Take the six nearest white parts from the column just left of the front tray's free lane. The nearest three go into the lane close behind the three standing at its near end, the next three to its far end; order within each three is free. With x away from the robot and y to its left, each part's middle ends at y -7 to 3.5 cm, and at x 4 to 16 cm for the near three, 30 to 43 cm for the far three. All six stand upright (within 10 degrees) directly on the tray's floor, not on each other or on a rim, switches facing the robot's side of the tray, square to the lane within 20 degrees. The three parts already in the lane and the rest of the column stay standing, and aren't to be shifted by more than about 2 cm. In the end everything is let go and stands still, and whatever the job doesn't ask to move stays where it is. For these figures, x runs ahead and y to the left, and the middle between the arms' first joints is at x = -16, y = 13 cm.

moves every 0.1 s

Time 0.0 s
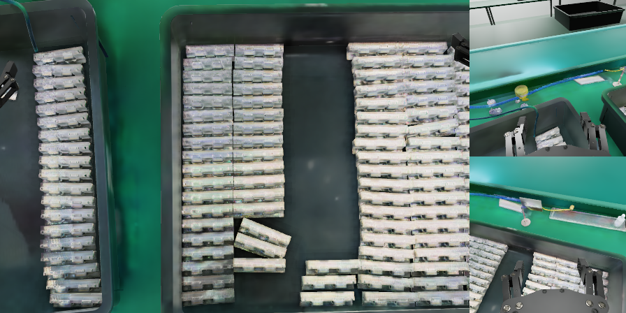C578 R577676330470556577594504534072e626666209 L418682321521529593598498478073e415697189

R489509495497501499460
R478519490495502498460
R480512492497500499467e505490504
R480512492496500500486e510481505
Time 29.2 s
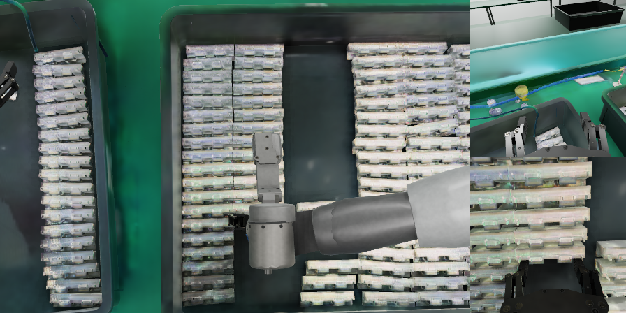C578 R509752276498598518600501505063e585659272 L418682321521529593598498478073e415697189

R500501501499500500480e502506497
R500501500499500500480
R500500501500500500488
R500500500500500500490
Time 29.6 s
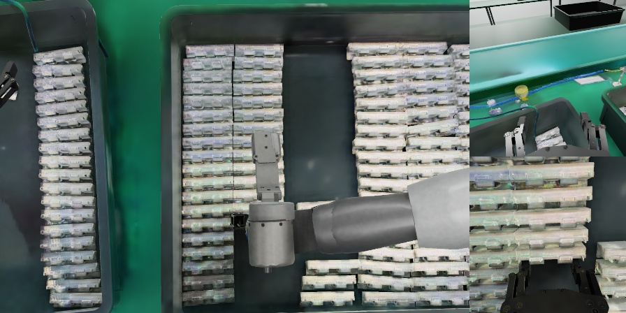C578 R509752276498598517600501505055e586660272 L418682321521529593598498478073e415697189

R500500500500500500490
R500500500500500500490
R501492500
R501483499
R499470500
R498461500
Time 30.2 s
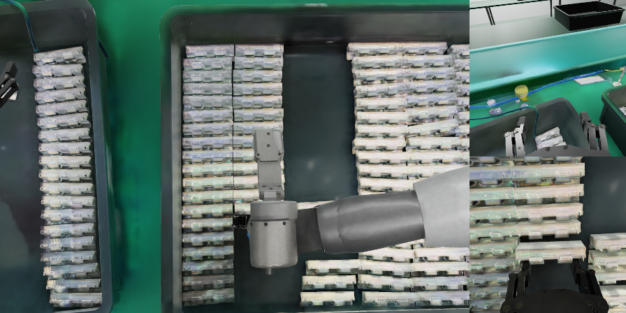C578 R510747275499599517600500505055e587658272 L418682321521529593598498478073e415697189

R498474502
R498490502
hold
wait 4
R505500513
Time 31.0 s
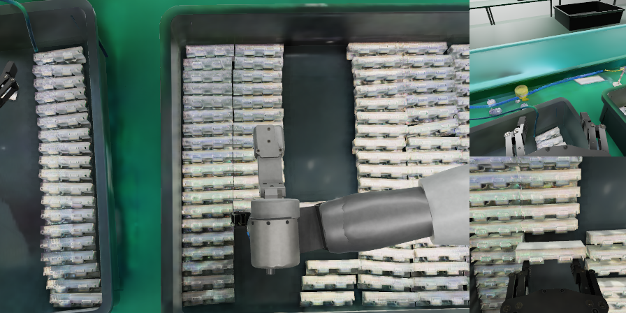C578 R510740276498599517600501506055e588655273 L418682321521529593598498478073e415697189

R510500525
R513500535
R513499536
R513499535
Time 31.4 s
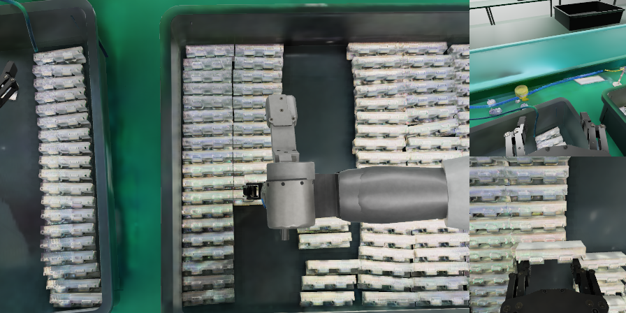C578 R514740287498599517600501506055e592652272 L418682321521529593598498478073e415697189

R513500535e509500496
R513500535e508502495
R512501532
R512501532
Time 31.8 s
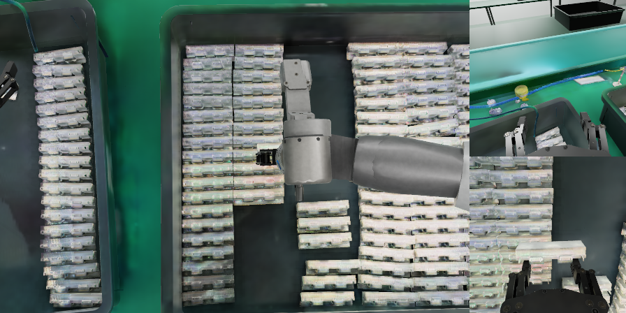C578 R520740301498599517600501506055e596651270 L418682321521529593598498478073e415697189

R513500535
R513499534
R513499534e501505498
R513500535e500508498
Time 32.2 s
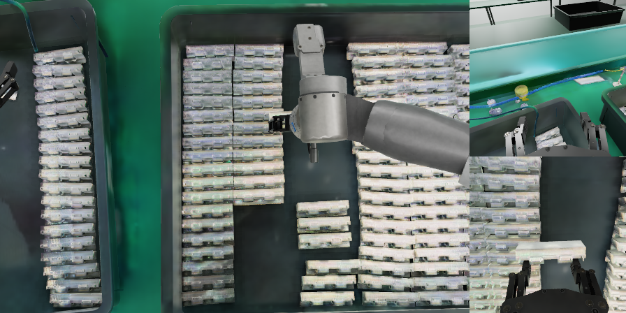C578 R525739315498598518600501506055e596651270 L418682321521529593598498478073e415697189

R513502531
R513501531
R513500534
R512499534501500500490
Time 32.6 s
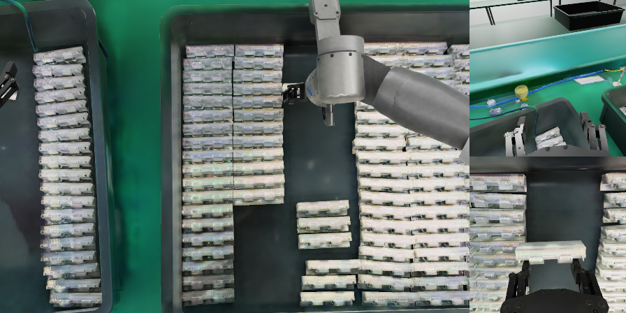C578 R531740327498598517600501506055e595651271 L418682321521529593598498478073e415697189

R511505532e491511501
R511509529e489515500
R508512521
R504514511
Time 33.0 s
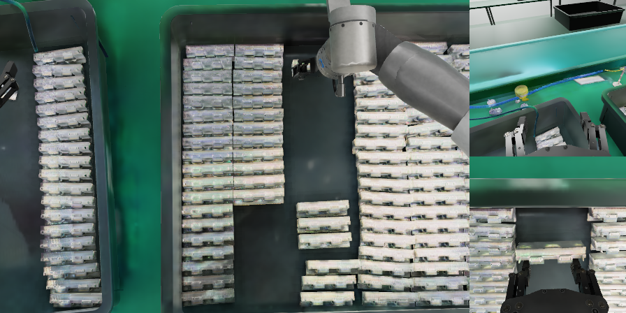C578 R535742338498598518600501506055e592654272 L418682321521529593598498478073e415697189

R501516503
R500517498e494516496
R500514498e495517495
R499512497
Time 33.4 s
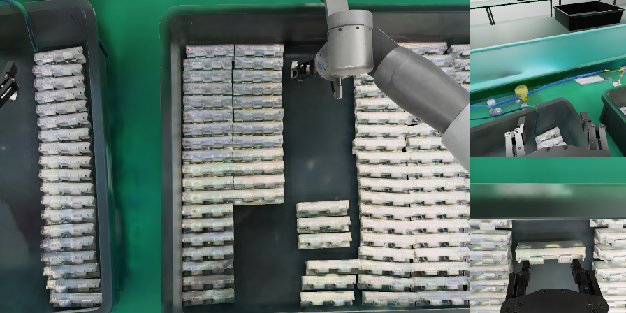C578 R535748339498598518600501506055e589659271 L418682321521529593598498478073e415697189

R499510498
R499509499
R500509499
R500509498
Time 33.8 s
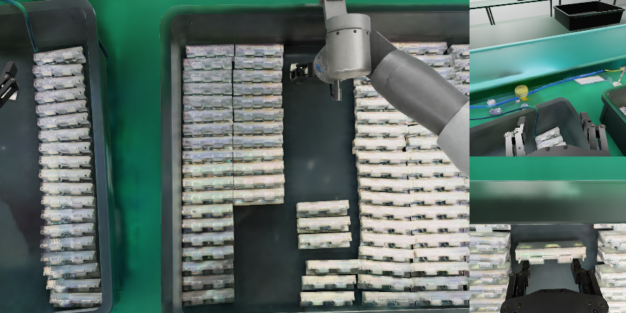C578 R535751339498598518600501506055e588661270 L418682321521529593598498478073e415697189

R500507498499500499514e497510496
R500505499499500500509e497510496
R499503498499500501506
R500502499
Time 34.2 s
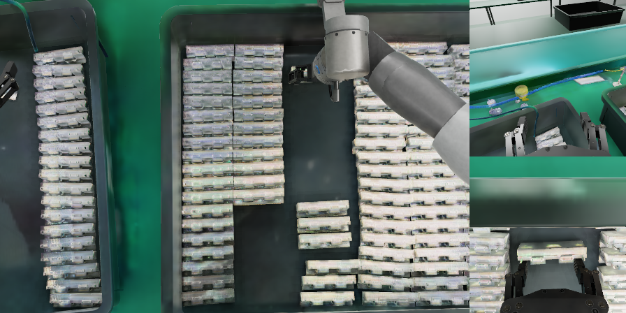C578 R535752338498598518600501506064e588663270 L418682321521529593598498478073e415697189

hold
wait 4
R500486498
R500471497
R494473488
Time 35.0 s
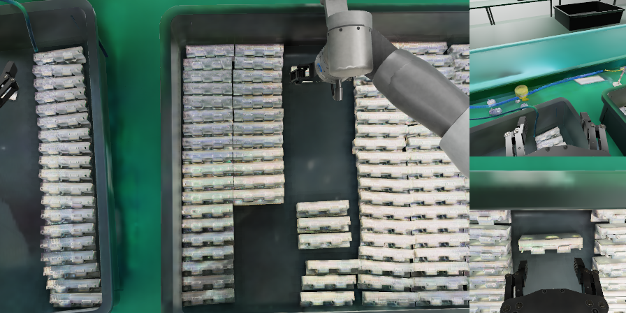C578 R535748337499599516600501506064e590662269 L418682321521529593598498478072e415697189

R488483476
R487492470
R487497469
R487500467
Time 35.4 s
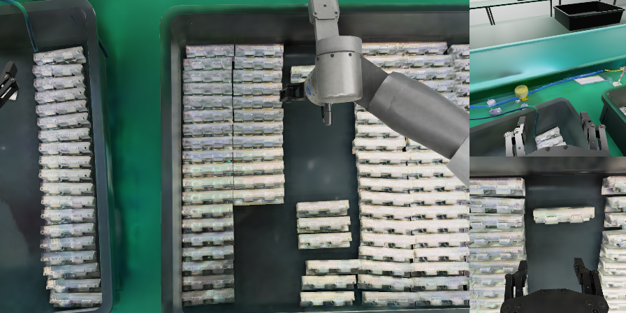C578 R530743325498598518600501505064e594662267 L418682321521529593598498478072e415697189

R485502464
R491502477
R491501477
R490501471
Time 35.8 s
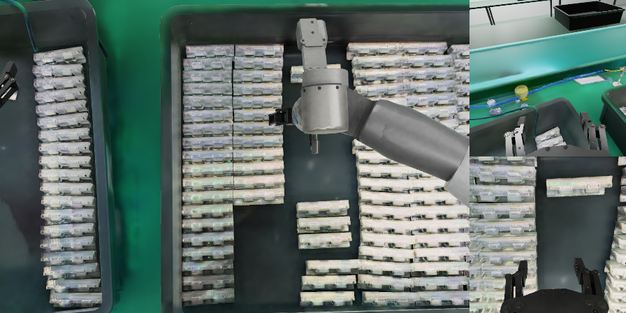C578 R525743315498598518600501505064e595664265 L418682321521529593598498478072e415697189

R485502464
R492502478e500495503
R492502478e499493504
R490499474
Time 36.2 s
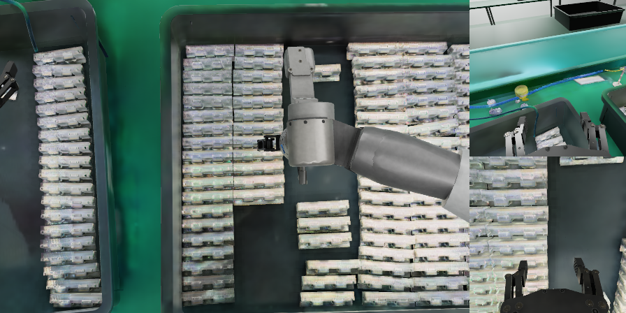C578 R520744305498598517600501505064e596664265 L418682321521529593598498478072e415697189

R486500465
R490501477
R491502477
R490501474e493494507
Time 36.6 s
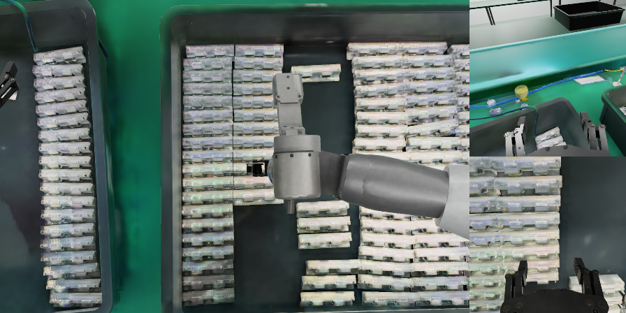C578 R517744296498598518600501505064e595665265 L418682321521529593598498478072e415697189

R488501471e491491509
R491499480
R495499489
R496500490
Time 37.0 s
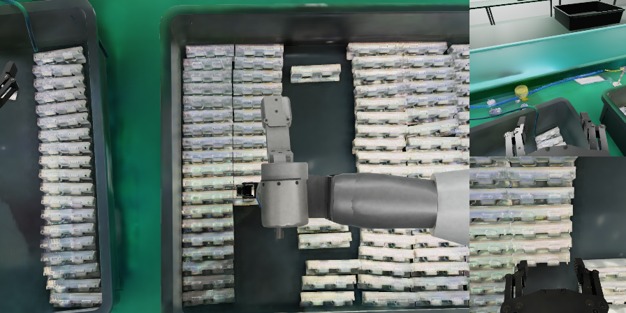C578 R512744287498598517600501506064e592663267 L418682321521529593598498478072e415697189

R496501488e494494506
R495501487e493493507
R497499493
R497499493
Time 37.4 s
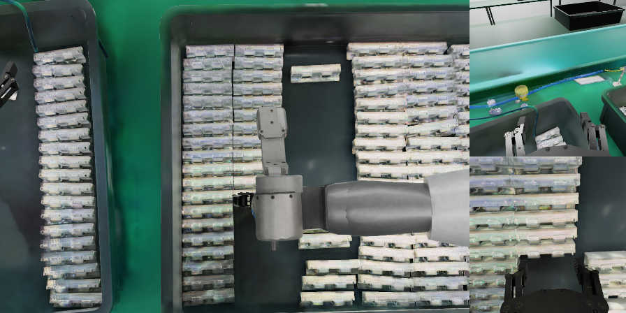C578 R511745283498598517600501506064e590662269 L418682321521529593598498478072e415697189

R497499492
R497500492
R498500492e494494506
R499500494e494491506
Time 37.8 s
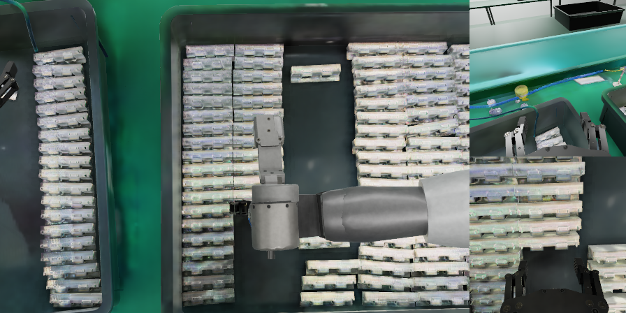C578 R510745280498599517600501506064e589661270 L418682321521529593598498478072e415697189

hold
hold
hold
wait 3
R499508500
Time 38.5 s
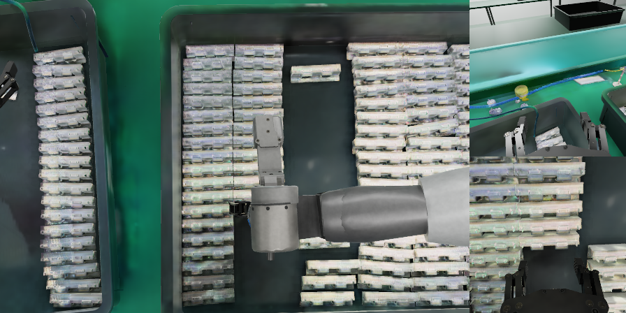C578 R509745280498598517600501506064e589660270 L418682321521529593598498478072e415697189

R499516501
R501518501
R502515501
R501510502500501499500
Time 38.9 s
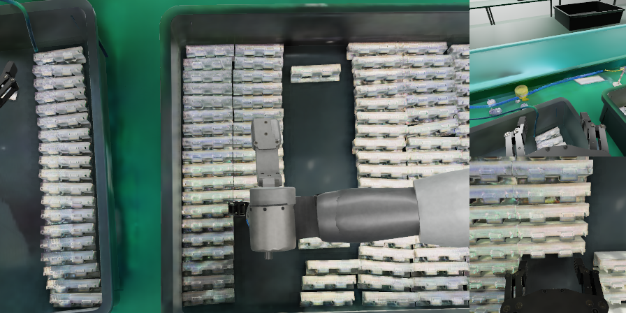C578 R509751281498598517600501506064e588662270 L418682321521529593598498478072e415697189

R501507503
R501505503
R501504503
R501502501500500499480
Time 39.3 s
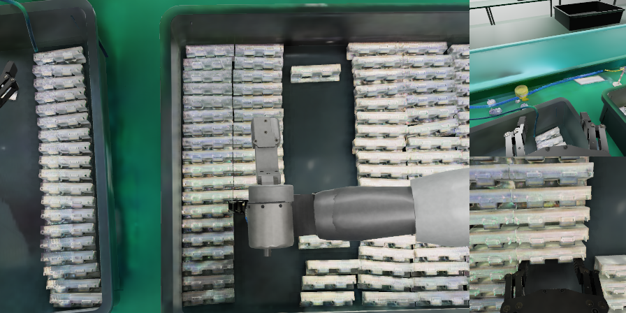C578 R509752282499598518600501505064e587663270 L418682321521529593598498478072e415697189

R501501500500500499480
R501501500500500500487
R501501501500500500490
R501501501500500500490
R501501500500500500490
R501493500
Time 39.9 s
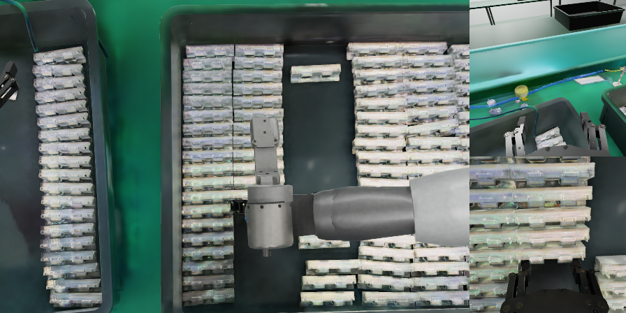C578 R509752282499598517600500506055e587662270 L418682321521529593598498478072e415697189

R501484499
R499470500
R499461500
R498473502
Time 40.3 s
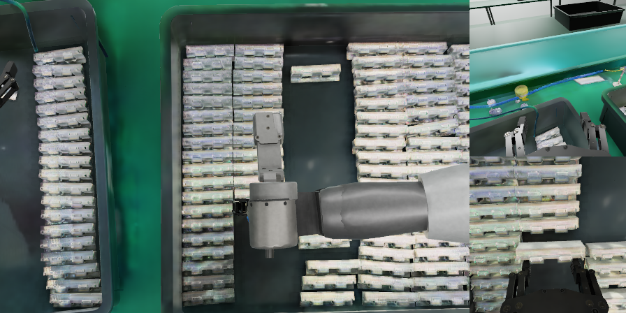C578 R510743281499599517600500505055e588659271 L418682321521529593598498478072e415697189

R498490503
hold
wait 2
R506499512
R511499524
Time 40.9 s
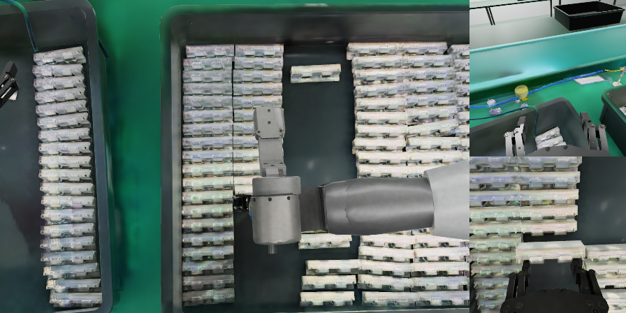C578 R510740282498599517600500506055e589657272 L418682321521529593598498478072e415697189

R516499533
R516498535
R515499533
R515499533
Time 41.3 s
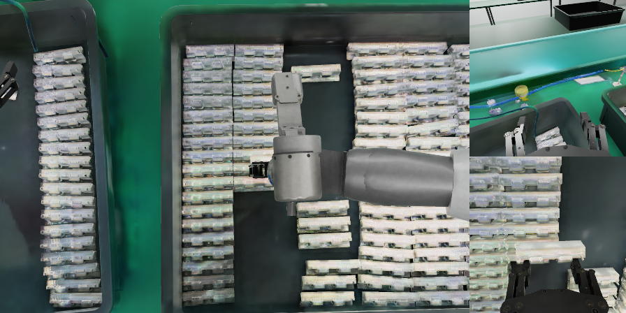C578 R517740296499598517600500506055e594653271 L418682321521529593598498478072e415697189

R516499533
R516498532
R516498532
R516499534e504502497
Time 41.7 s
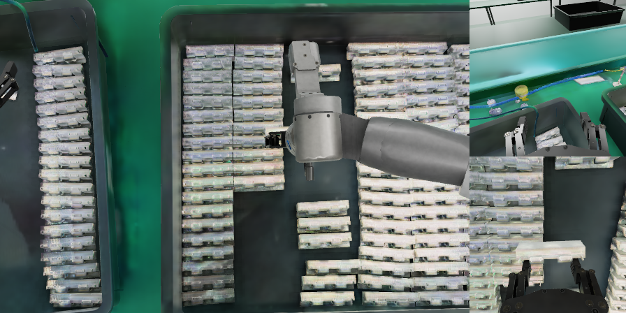C578 R524740309499598517600500507055e597651270 L418682321521529593598498478072e415697189

R515499533e502504497
R515501530
R516500532
R516499532
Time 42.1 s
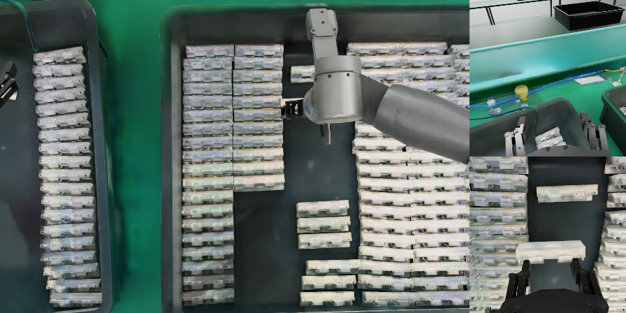C578 R530740321499599517600500506055e597651270 L418682321521529593598498478072e415697189

R515503531
R512508528500500500490e494510500
R511508524e493513499
R504514510
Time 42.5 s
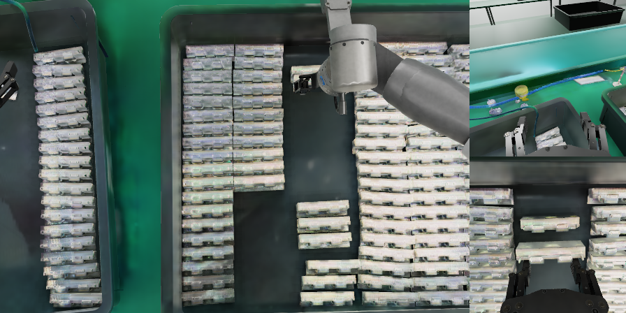C578 R536743331499598518600500506055e595654270 L418682321521529593598498478072e415697189

R501516502
R499516498
R500513499
R500510499e497513496
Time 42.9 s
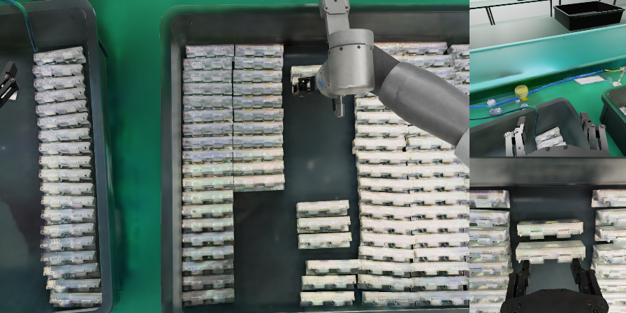C578 R536748332499598518600500506055e594656270 L418682321521529593598498478072e415697189

R500509499e498514495
R498510498
R499509499
R500508499
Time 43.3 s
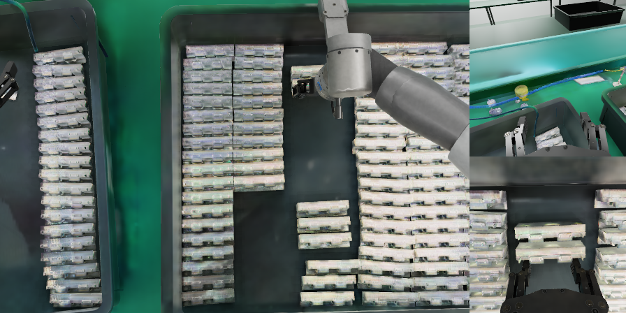C578 R536751332499598518600500506055e593660268 L418682321521529593598498478072e415697189

R500505499500499500514
R499503499500499500509
R499502499500500500506e498506498
Re499506498
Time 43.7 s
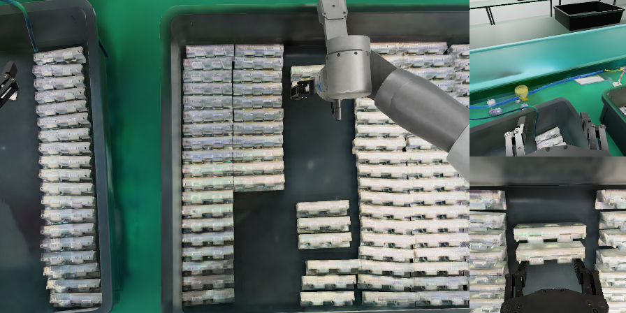C578 R536752332499598518600500506064e593661268 L418682321521529593598498478072e415697189

R499501499
hold
R500500500
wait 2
R500486499
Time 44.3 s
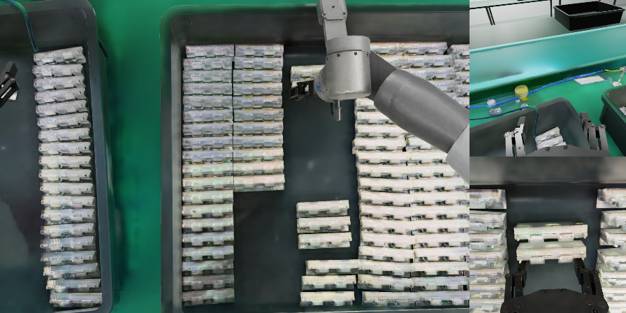C578 R536751331499598517600500506064e593661268 L418682321521529593598498478072e415697189

R500471498
R492474488
R485485476
R483493470
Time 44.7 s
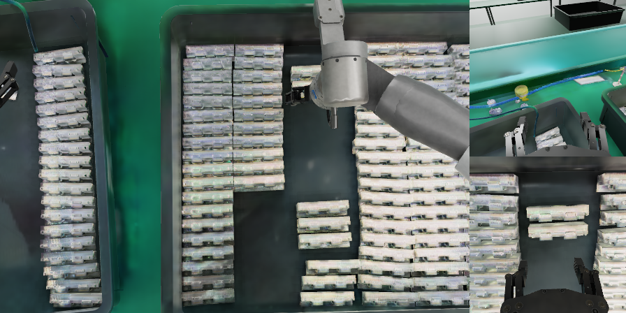C578 R532743325499598518600500506064e596659267 L418682321521529593598498478072e415697189

R484498469
R484501468
R482503465
R489502479
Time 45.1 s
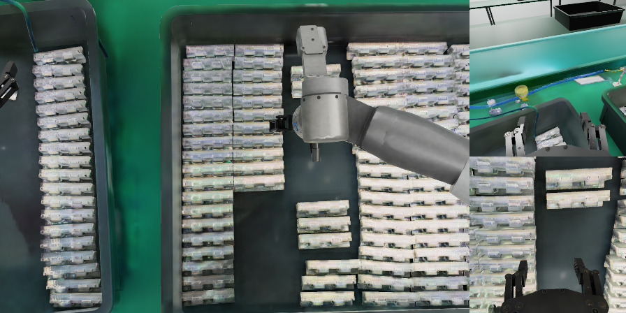C578 R525743313499598518600500506064e597662266 L418682321521529593598498478072e415697189

R488502478
R486502473
R481503465
R488502478e495497504
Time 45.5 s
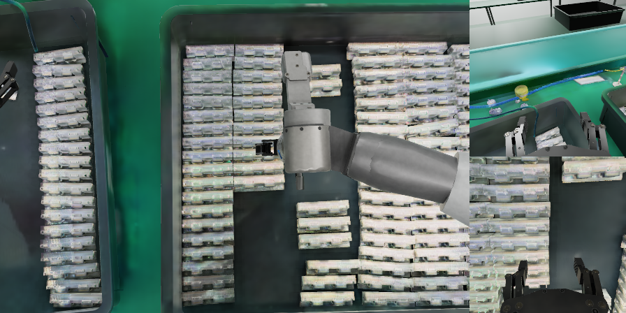C578 R520744303499598518600500506064e595664265 L418682321521529593598498478072e415697189

R488502478e494496506
R488500478
R485500474499500500500
R489501478
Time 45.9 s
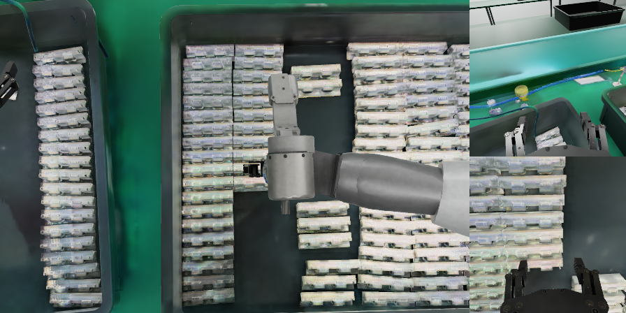C578 R515744295499598517600500505064e593664267 L418682321521529593598498478072e415697189

R493501487
R495501489
R495501489e494493506
R494500489e494493507
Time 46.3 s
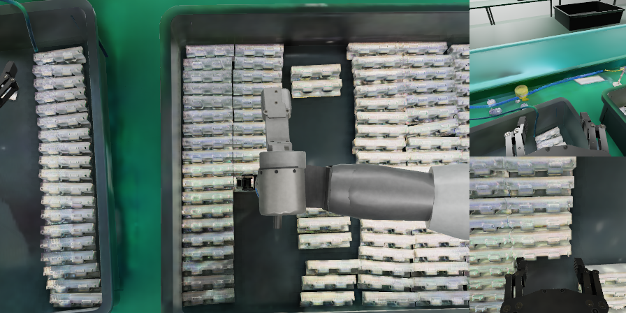C578 R512745290499599517600500505064e591663268 L418682321521529593598498478072e415697189

R495499493
R495499493
R496500493
R497500493
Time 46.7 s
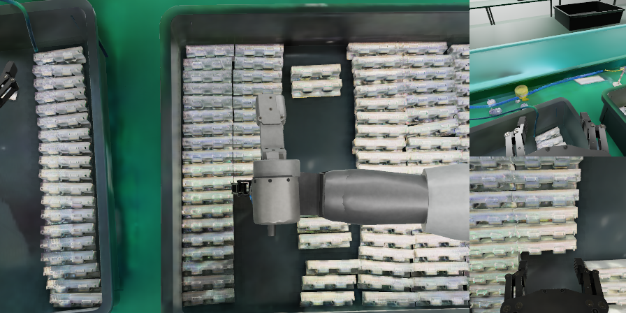C578 R511745288499599517600500505064e590663269 L418682321521529593598498478072e415697189

R497501492e495494505
R497501494e495492506
R499499499
hold
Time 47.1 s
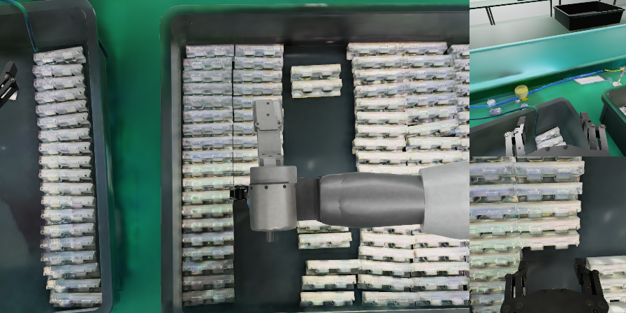C578 R510745286499599517600500505064e588661270 L418682321521529593598498478072e415697189

hold
hold
R500507500
R500516501
R501518501500499499500
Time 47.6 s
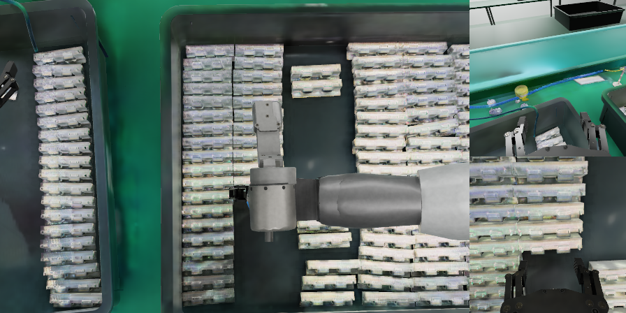C578 R509748287499598517600500506064e588662270 L418682321521529593598498478072e415697189

R501515501
R500509502
R500506502
R500504503
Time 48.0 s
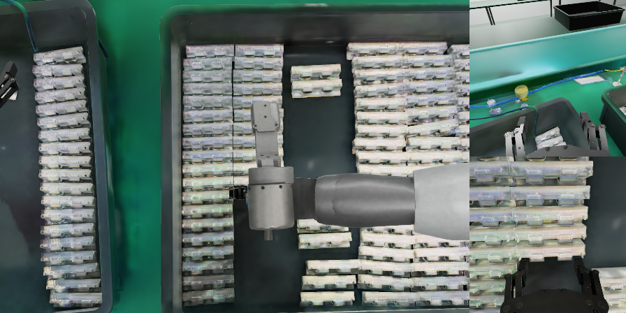C578 R509752288499599517600500506064e587663270 L418682321521529593598498478072e415697189

R500504502
R500502501500500500480
R500501500500500500480
R500501500500500500487
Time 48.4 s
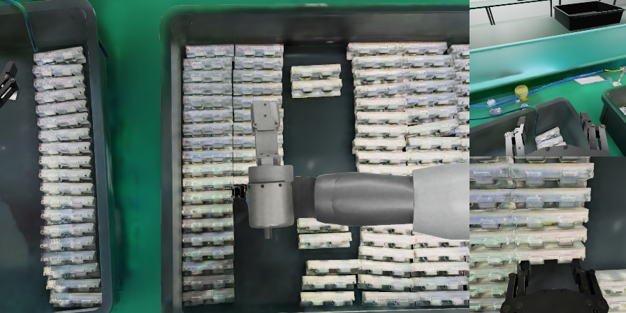C578 R509752288499598517600500506055e587663270 L418682321521529593598498478072e415697189

R500501500500500500490
R501501500500500500490
R501501500500500500490
R500492499
R500484499
R499470500
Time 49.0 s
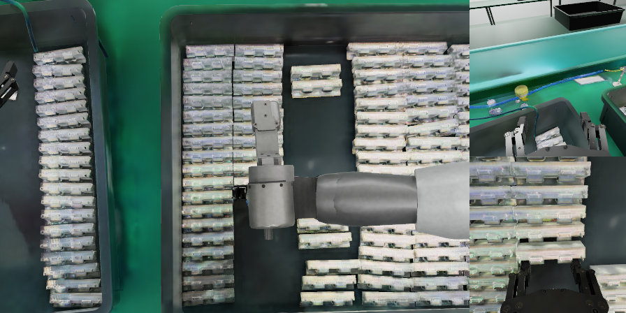C578 R510750287499599517600500506055e587662270 L418682321521529593598498478072e415697189

R500461501
R499473502
R499490503
hold
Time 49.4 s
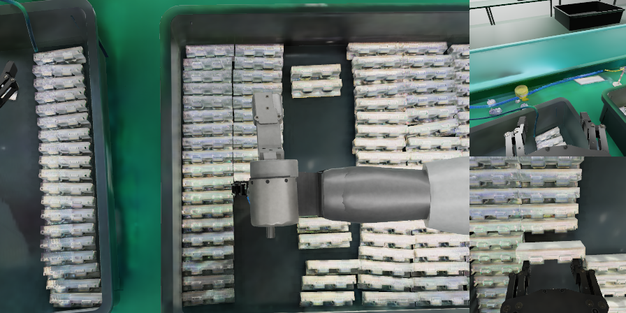C578 R509740287499599517600500506055e589658271 L418682321521529593598498478072e415697189

hold
R507499511
R514498522
R520498531
R521498532
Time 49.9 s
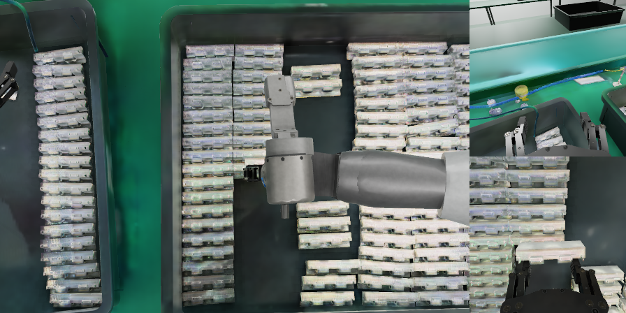C578 R514740294499599517600500507055e593656270 L418682321521529593598498478072e415697189

R519499530
R519499530
R520498531
R520498530
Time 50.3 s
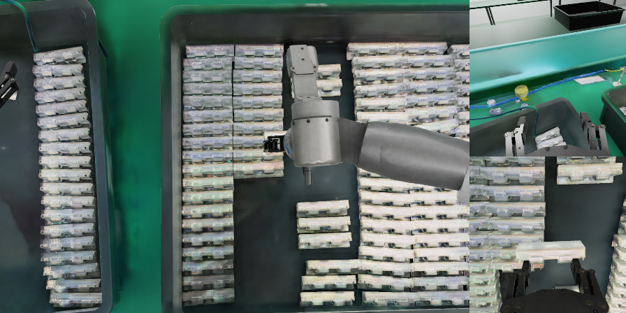C578 R522740305499599517600500507055e597653269 L418682321521529593598498478072e415697189

R519498530
R520498531
R520498530
R519503529
